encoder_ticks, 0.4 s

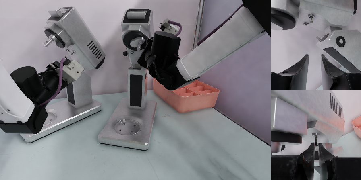R joints 27 104 59 56 38 19, 508 -157 270, 97 -20 15, -11 -90 -43, 7. L joints -17 121 54 87 7 50, 531 153 223, 86 -39 33, -2 -67 -74, 20. Camera -114 55 399, 89 -25 -38, -27 -96 2
2358,3235,2721,2687,2476,2269,7,1856,3429,2666,3038,2133,2617,20

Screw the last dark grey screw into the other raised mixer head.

2354,3239,2736,2676,2478,2268,0,1856,3429,2666,3038,2133,2617,20
